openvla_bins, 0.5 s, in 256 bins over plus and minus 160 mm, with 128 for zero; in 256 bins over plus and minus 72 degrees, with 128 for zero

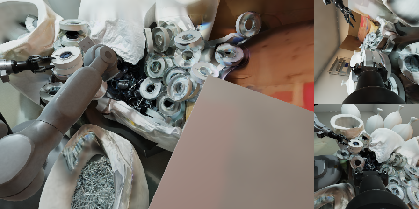R -230 -165 911, -20 -12 97, 81 -58 9, 82. L -540 -224 1107, 91 -20 36, -11 72 69, 43. Camera 1119, 0 -45 -89

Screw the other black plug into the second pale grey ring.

128 128 128 128 128 128 208 88 152 116 128 128 128 109
